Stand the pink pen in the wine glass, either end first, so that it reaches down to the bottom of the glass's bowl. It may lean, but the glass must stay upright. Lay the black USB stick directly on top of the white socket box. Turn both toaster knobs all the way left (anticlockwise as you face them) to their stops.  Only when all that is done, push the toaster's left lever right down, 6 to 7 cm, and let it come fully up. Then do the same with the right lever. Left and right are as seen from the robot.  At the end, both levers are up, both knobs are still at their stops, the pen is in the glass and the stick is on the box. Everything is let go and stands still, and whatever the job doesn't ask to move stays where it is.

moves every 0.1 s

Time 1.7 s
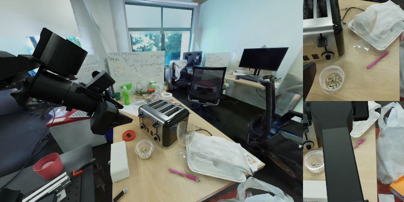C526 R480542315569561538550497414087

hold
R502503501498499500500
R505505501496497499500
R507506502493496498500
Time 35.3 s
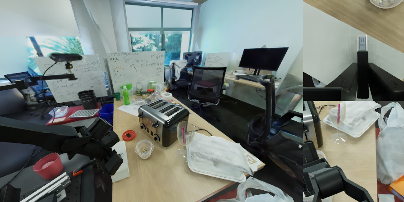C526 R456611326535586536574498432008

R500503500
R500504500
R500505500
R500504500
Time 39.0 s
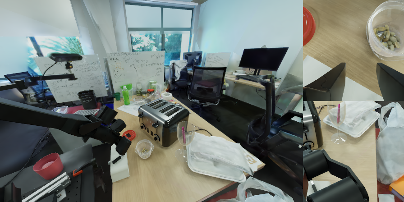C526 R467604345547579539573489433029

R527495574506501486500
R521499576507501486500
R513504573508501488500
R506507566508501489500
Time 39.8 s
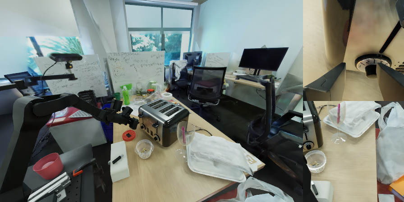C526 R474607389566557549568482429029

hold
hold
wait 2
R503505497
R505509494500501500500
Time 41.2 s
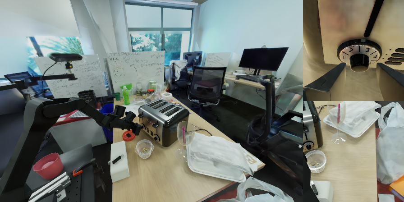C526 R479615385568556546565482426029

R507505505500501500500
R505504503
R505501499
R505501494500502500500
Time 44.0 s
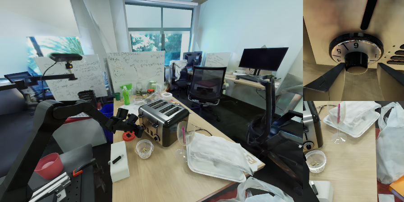C526 R482620385569556546564483425030

R498503501
R498501502
R496501504
R497501502
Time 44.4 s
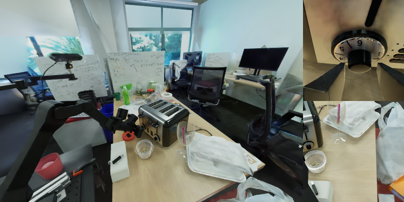C526 R481620385569556545563482425030

R497501499499499500500
R497500497
R497500496
R496500497
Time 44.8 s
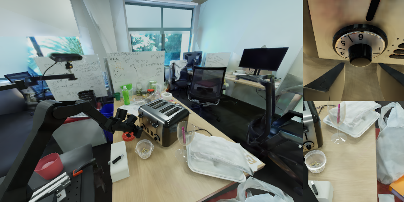C526 R480621384569557545564482425030

R496500497
R496500498
R496499498
R496500497500499500500
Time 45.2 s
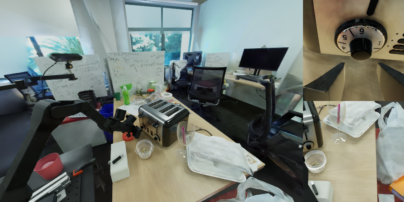C526 R479621383569557545564482425030

R498501497
hold
hold
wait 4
R498496498494495497500
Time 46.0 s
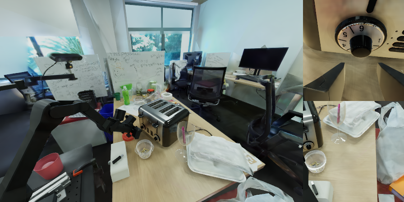C526 R478620383569557546565481426030

R495492497488490494500
R494490496485488492495
R495490496485488492495
R495491495485488492500
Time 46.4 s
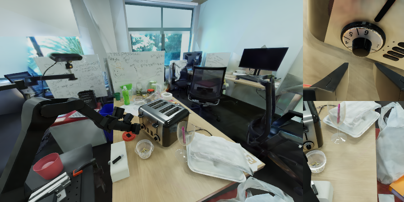C526 R476616382567559546573462443025

R495490494485488492500
R494490494485488492500
R494490494485488493500
R495489494486487493493
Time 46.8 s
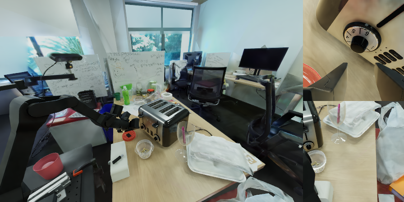C526 R475612380565561545576447463026

R495490492485487492493
R496490492486487492500
R496490491486487492500
R497490491486487493494
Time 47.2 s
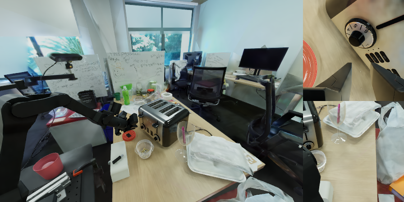C526 R473608377563563546574434489018

R499489490485488492500
R500490490485487492495
R500491489486487492500
R501492489486487493500
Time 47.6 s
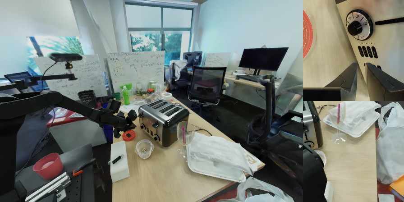C526 R472604373561566544565427519009

R503493488486488493500
R504494489485488493500
R505495489485487492500
R507496490486487492495
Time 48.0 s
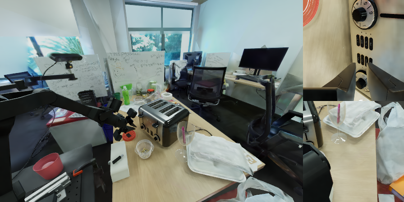C526 R474602369560569541553427544007

R509497490486487492495
R510500490485487493496
R511501491485487493500
R512501494485487493500
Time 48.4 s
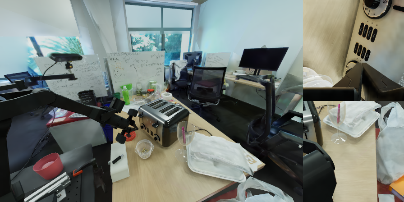C526 R478602365559571539535434566000

R513502494486487493500
R513504495485487493500
R513504496485487494500
R514505496485487494500
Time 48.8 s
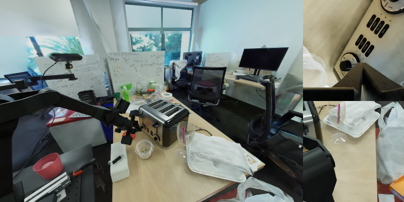C526 R483603363558573535516447583000

R513506497486487494500
R509503498492492496500
R508503499492493497500
R509504499491492497500
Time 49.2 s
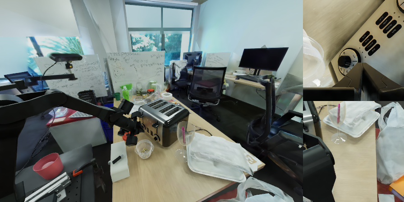C526 R486605363558575533505456590000

R509503500491491496500
R507503500492491496500
R508503500492492497500
R508504500492493497500
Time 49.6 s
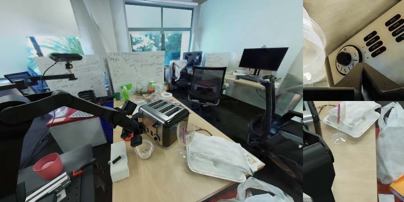C526 R489607362557576531489470595000

R507503500494494498500
R505502500495494498500
R505502501495495498500
R505502501495495498500
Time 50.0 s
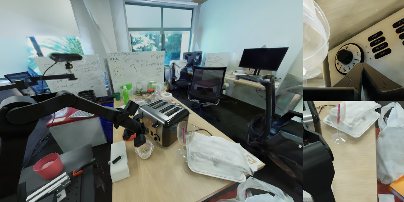C526 R491608362556577530481477595000

R505502500495496498500
R504502500495495498500
R504502500495495499500
R504502500496496499500
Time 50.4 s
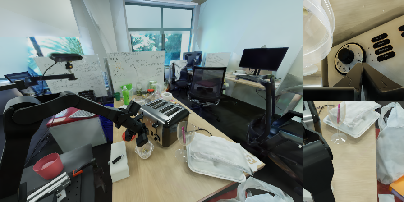C526 R493609362556578528474484595000

R504502501496496499500
R505502500496496498500
R505501501496495498500
R505502500496495498500
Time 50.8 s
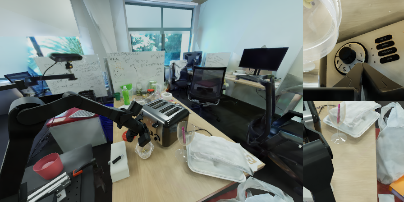C526 R495610362556578528468490594000

R504503500495496499500
R503502500496497499500
R502500501
hold
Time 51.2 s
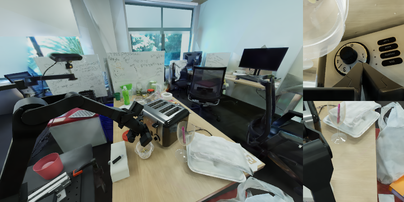C526 R495611362556579527464494593000

hold
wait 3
R506503500495494498500
R510506501489488497500
R512506501488486497500
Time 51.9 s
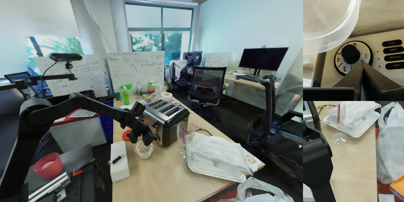C526 R498612362555579526457501590000

R510506501489487497500
R506506500494493498500
R503508499497498500500
R499508501497501503500
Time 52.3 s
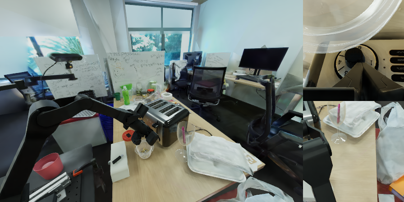C526 R500616362553581523447511584000

R497507503495501506500
R498507503494501507500
R498509502494501507500
R499507501496501505500
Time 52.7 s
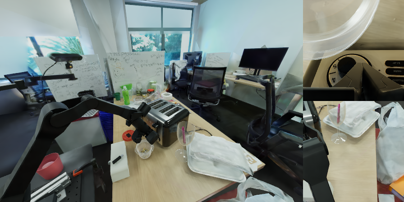C526 R499618363547587517447512584000

R500506500497501503500
R499506501497501503500
R498503502498500502500
R497499504
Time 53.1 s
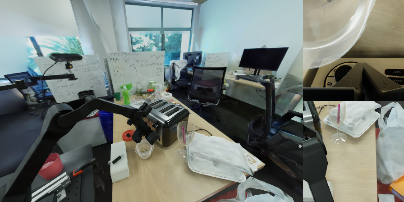C526 R499620363543589513447514584000

R497498504501499500500
R499493502504498496500
R500489499506498493500
R502487497507499493500
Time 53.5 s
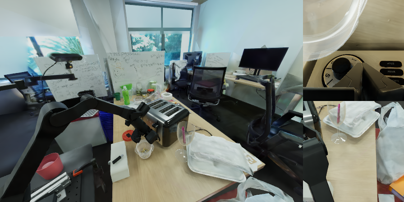C526 R498618364548586519446512584000

R502488496506499494500
R502493497503500496500
R501497499
hold
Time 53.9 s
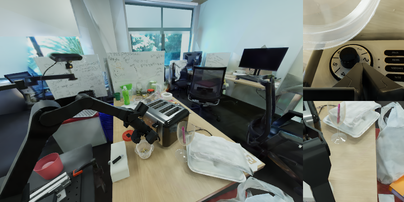C526 R499615363552582522447511584000

hold
hold
R501499498501500499500
R504498495503501497500
R504502496
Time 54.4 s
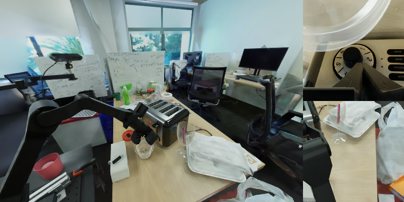C526 R500615362554581524448510585000

R503505497
R500507500497501504500
R498507502494501507500
R499507503494501507500
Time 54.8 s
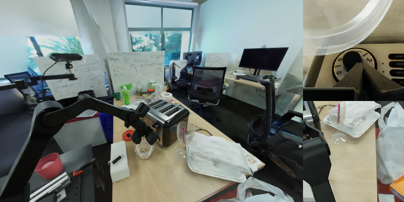C526 R500617362550584520447511584000

R499510502494501507500
R499508500495501505500
R500506500497501503500
R500506500497501503500
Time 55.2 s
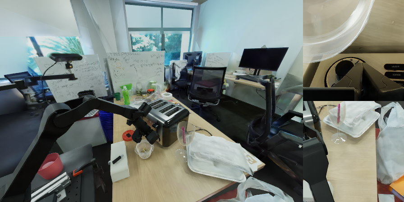C526 R499620363544588515447513584000

R499503502498500502500
R498499504
R497498504500499499500
R499492502504498496500
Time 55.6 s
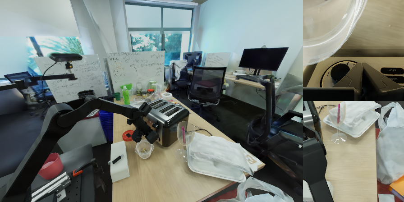C526 R498620364544589514447513584000

R501489498506498493500
R503488496507499492500
R503489496506500493500
R502493497504500496500
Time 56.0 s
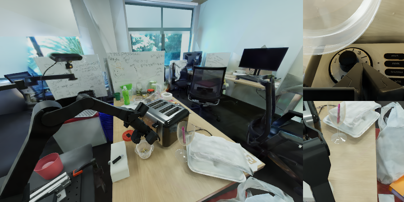C526 R499615363552583522447511584000

R501497499
hold
hold
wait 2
R498504502498500502500
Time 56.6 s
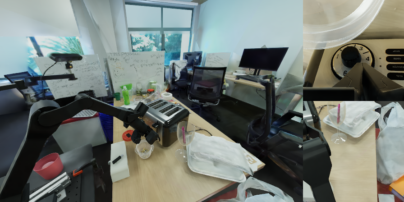C526 R499615363552582523447510584000

R497507503496500504500
R499507501497501504500
R503504497
R503503497
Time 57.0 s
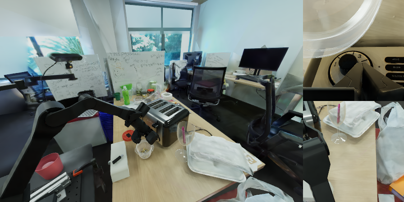C526 R499617363549585520447511584000

R502502497499501500500
R500504500497501502500
R500506501496501504500
R501505500498501503500
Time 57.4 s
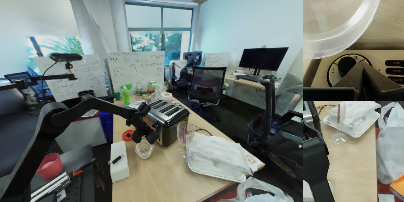C526 R499618363547587517447512584000

R500503500
R500502500499501501500
R498502501
R497502502499499501500
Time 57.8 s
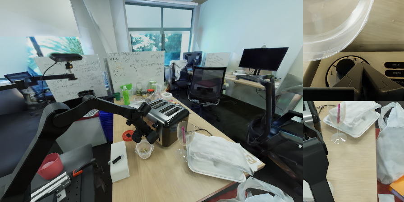C526 R499619363546588516447512584000

R497500503
R498499503
R499499502
R501493499504499496500
